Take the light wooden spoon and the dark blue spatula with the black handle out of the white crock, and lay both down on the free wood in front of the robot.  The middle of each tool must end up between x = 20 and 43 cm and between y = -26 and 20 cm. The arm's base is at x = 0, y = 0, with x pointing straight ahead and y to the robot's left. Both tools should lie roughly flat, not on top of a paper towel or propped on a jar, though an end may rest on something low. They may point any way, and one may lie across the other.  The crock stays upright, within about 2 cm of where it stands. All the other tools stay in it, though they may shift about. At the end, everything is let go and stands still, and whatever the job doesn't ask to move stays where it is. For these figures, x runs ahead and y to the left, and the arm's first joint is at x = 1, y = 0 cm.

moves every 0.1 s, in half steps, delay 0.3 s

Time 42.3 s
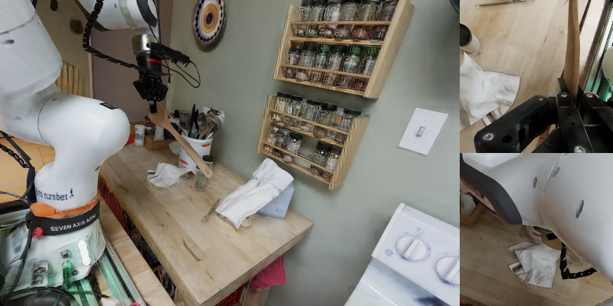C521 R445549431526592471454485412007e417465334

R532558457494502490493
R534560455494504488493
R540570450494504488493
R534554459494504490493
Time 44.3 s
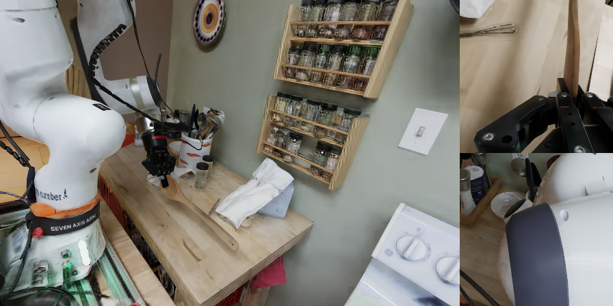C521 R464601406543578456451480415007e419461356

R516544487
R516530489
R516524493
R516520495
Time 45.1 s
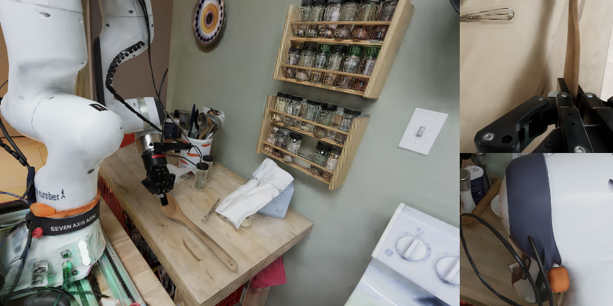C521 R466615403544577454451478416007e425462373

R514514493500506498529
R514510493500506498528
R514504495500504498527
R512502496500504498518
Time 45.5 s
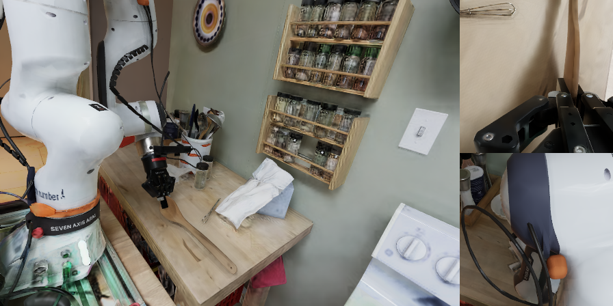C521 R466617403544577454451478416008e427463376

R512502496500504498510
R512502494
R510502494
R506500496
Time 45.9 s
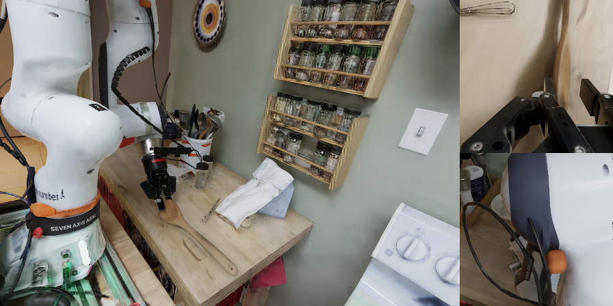C521 R466618403544577454450478416035e428463378

hold
hold
hold
hold
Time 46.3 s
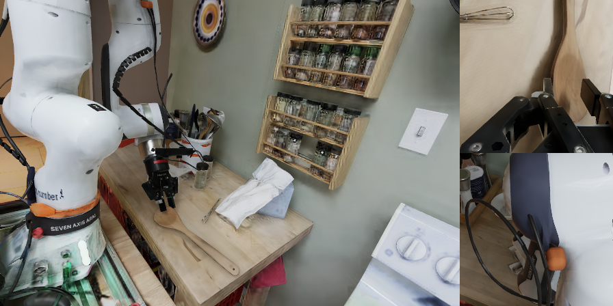C521 R468618402543577453449478417036e428463378

hold
hold
hold
hold
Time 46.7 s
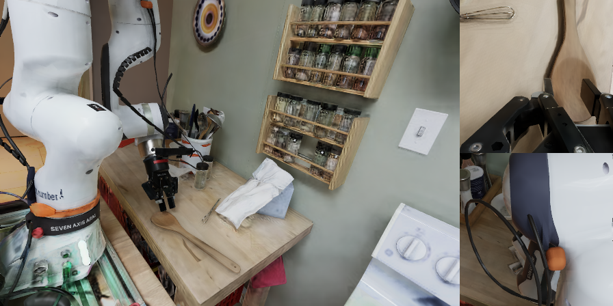C521 R467618402544577453449479417036e428463378

R490476510502502500500
R483450521
R471420535508508502500
R468396541512512502500
R464376547518514503500
R460366548524518505500
R456360548528520507500
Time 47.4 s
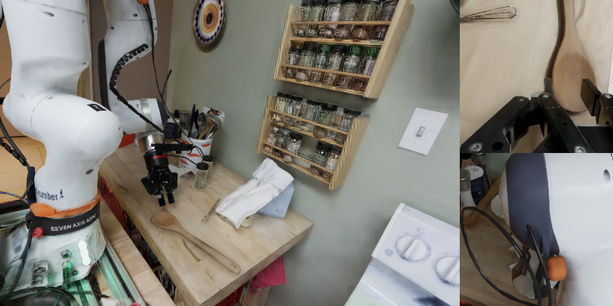C521 R466614406542578454446481418036e425462374

R452360548532522509500
R448360550534526511487
R446362550536526511487
R446364552537528513490
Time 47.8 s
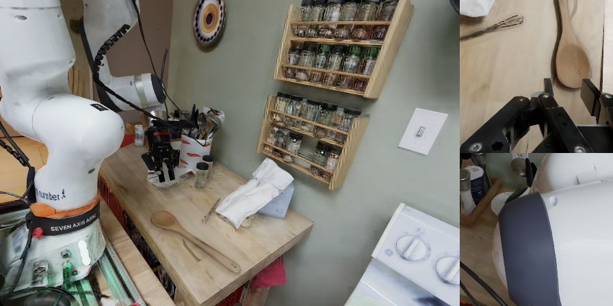C521 R462597416537584460436491423036e418461356

R446368550537530513500
R446374550537532513500
R446378552537532513500
R446382554537532515500
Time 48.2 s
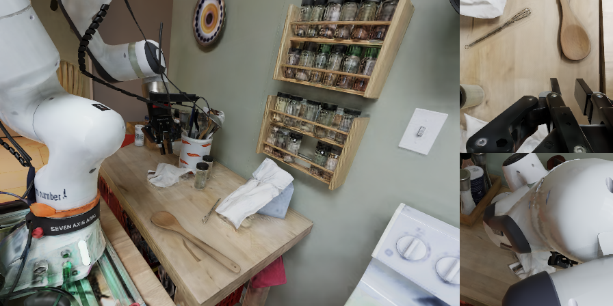C521 R457577426531591472426504433023e412464339

R446386556537532515500
R448392558537532515500
R452396560537532515500
R455404564537532515500
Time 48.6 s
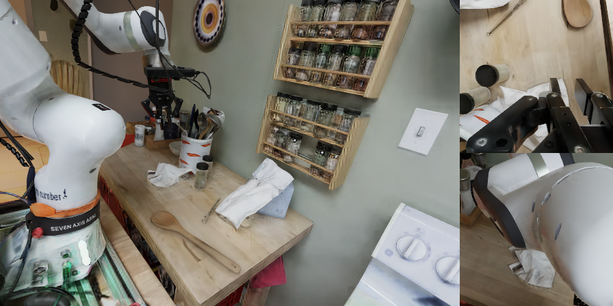C521 R453559435525596487416515448023e409467330

R459410570537532515500
R465420581539530512500
R472428589539530512500
R482446595537530513500
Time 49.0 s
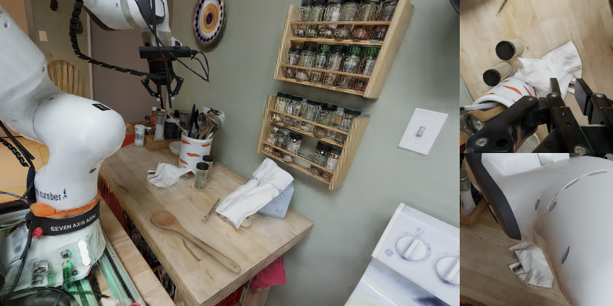C521 R449544445521598503408520468023e408469327

R492458596535528513500
R495476580526522511500
R501492582522520511500
R506504590522520511500
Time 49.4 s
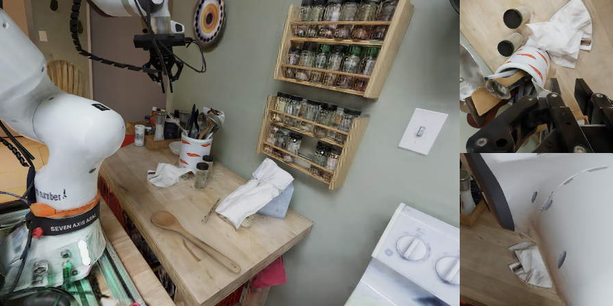C521 R447533458520596520403522488023e407469327

R510508594524518511500
R514516598522518511500
R516520599522518511500
R518522601520518509500
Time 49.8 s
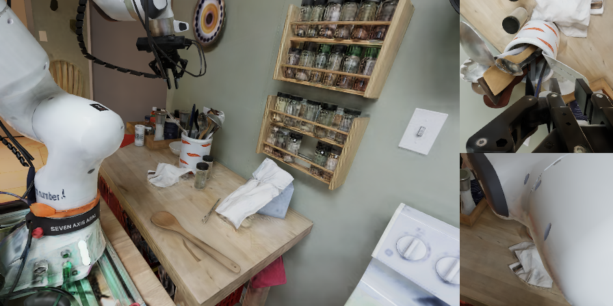C521 R449531469521593531402521502023e407467333

R509516576514512509500
R511518576512510508500
R513516578512508508500
R515516579512508506500
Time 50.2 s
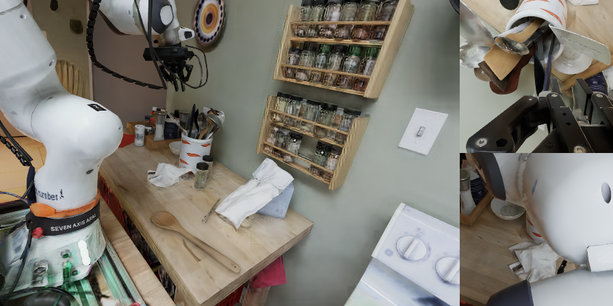C521 R453534482522589539403518514023e409464342

R513514568510506506500
R510514560506504504500
R510512552
R510510546502502502500
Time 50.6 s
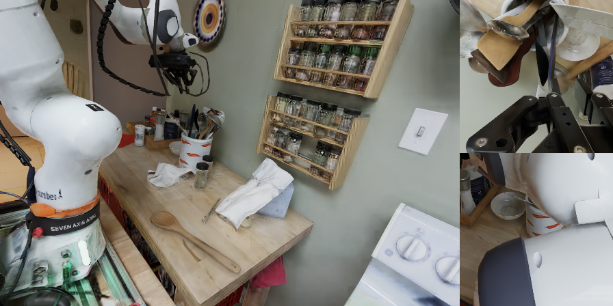C521 R456537492522587544403515520023e412462350

R508508540
R505506536
R505504532
R503504530502500500500
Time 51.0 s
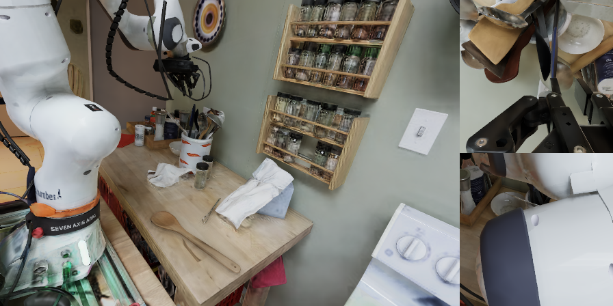C521 R458540498522587545403513522023e414461357

R503504528
R503504526
R501502522
R501500516
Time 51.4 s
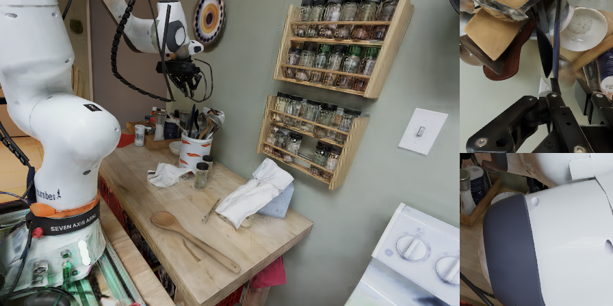C521 R460541501522586545403512523023e416461361

R498498512
R496496510
R496496510
R496496508
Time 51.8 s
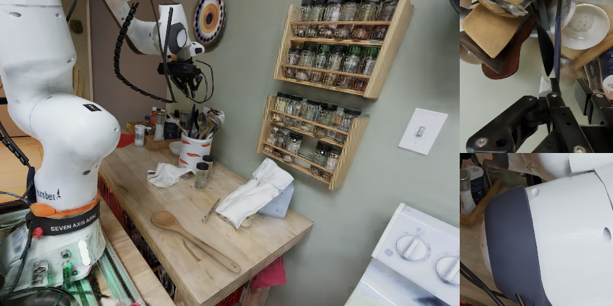C521 R460542503522586546403512523023e417461363

R496498508
R498500504
hold
hold
hold
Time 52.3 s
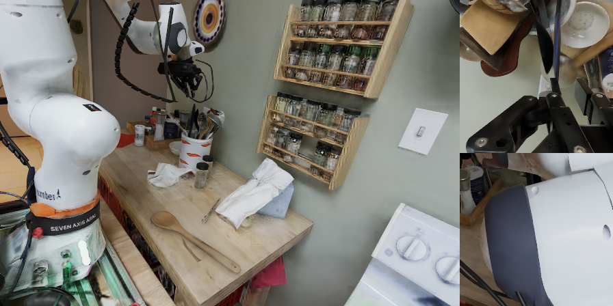C521 R460541504522586546403512522023e417461363

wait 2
R504516510502500500500
R511534518504500498500
R515550523
R515556523
R515552519
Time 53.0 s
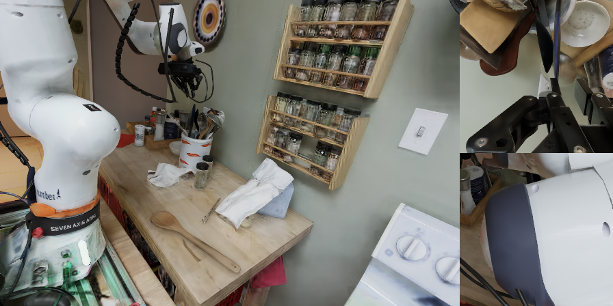C521 R460542505522586547403512522023e418461364

R511536514
R508526510
R506518510
R506514510
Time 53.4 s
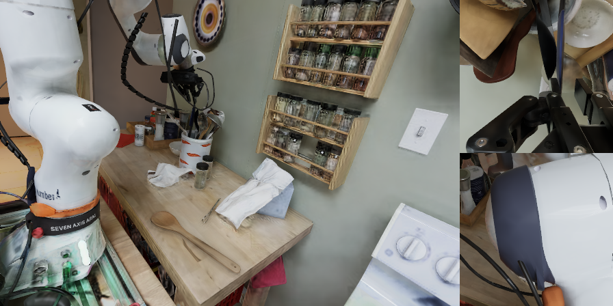C521 R462549509522585547403513522023e421461370

R506514510
R506516510
R506516510
R506514510
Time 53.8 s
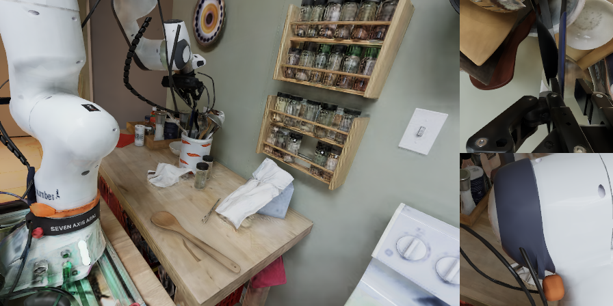C521 R463553510522585547403513522023e422462373

R504508506
R504504504
hold
hold
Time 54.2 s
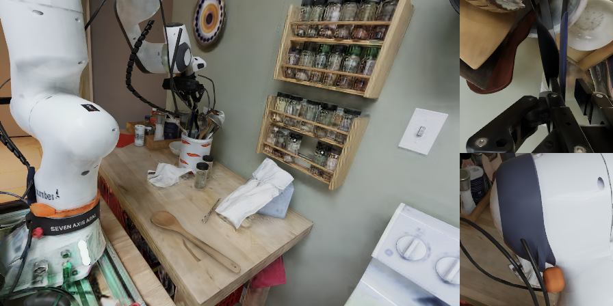C521 R463555511522585547403513522023e423462374

hold
hold
R502500500500500500477
R502500500500500500477
R500500500500500500479
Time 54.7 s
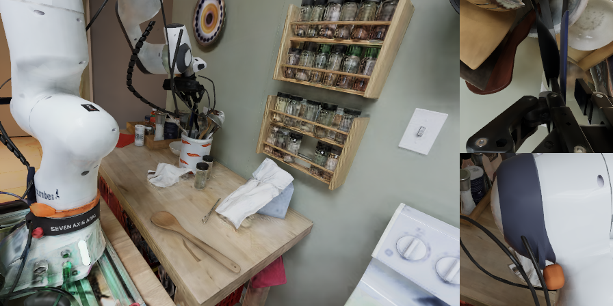C521 R464555512522585547403513522023e424462375

R500500500500500500489
R498500500500500500495
R498500500500500500495
R498500500500500500495
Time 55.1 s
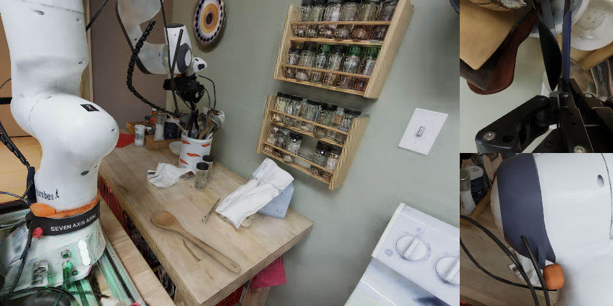C521 R464555512522585547403513523005e424462375

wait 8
R502478504
R504456508
R504426512
R507400516
R503380516
R501370514
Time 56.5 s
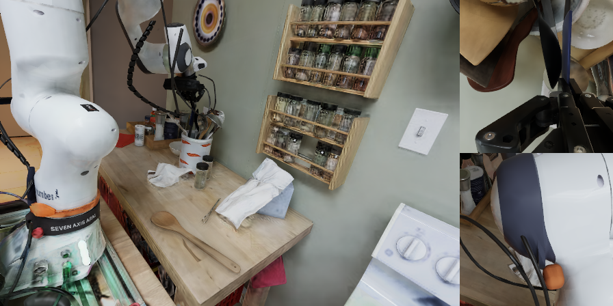C521 R464554512523585548404513523005e424462375

R497366514496496500495
R495366514496494500495
R493364514494492502495
R491362516494492502495
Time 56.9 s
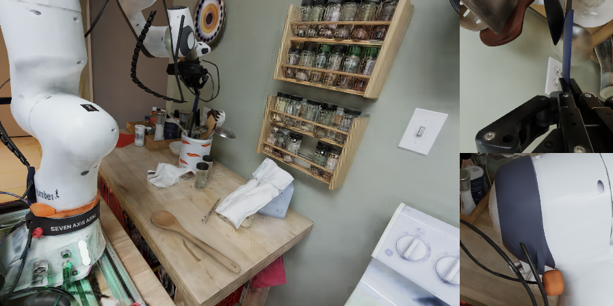C521 R466537517524584549404513525005e423462373

R480358511494490500495
R468356507496486498495
R446360496496480494495
R431364485498478490495
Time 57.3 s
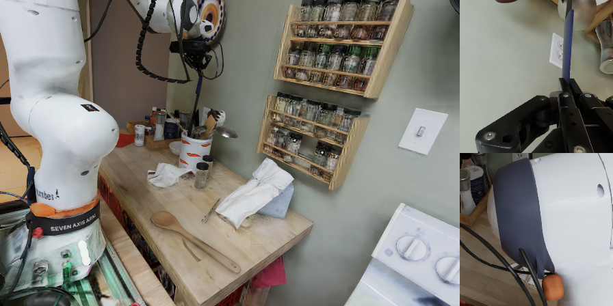C521 R467516520526583549404514526005e422462372

R419368471498474488495
R412372461497474486495
R412372455497472484495
R414374453499472482495
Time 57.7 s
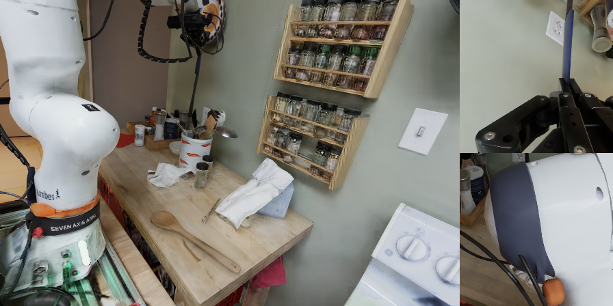C521 R461495521526581552404518521005e421462371

R442414462497480486495
R469454471496486490495
R491488480492490494495
R502502488492492494495
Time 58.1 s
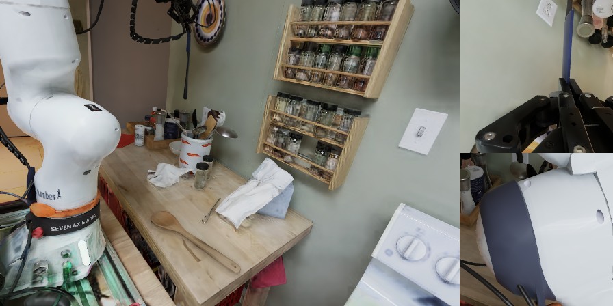C521 R447475518526578557404524511005e417461367

R504504490492492496495
R504502490492492496495
R502500492494494498495
R500498496
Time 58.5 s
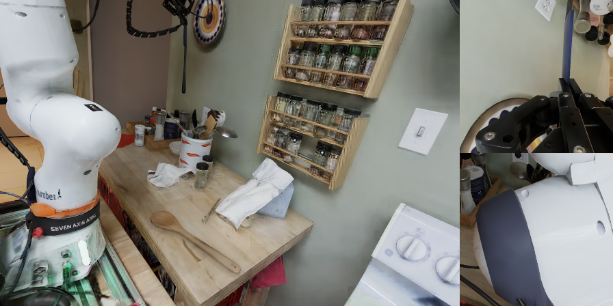C521 R445472516527577558404526509005e416461365

R496498500
R494498502
R496500502
hold
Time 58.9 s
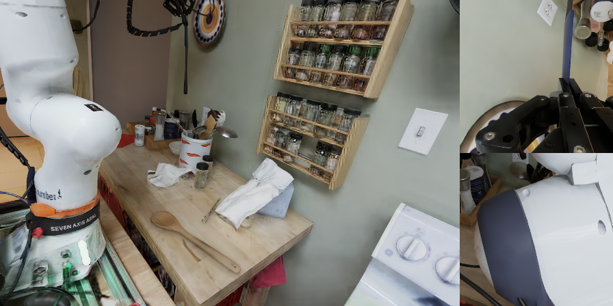C521 R446472514527578556404528506005e416461365

hold
hold
hold
hold
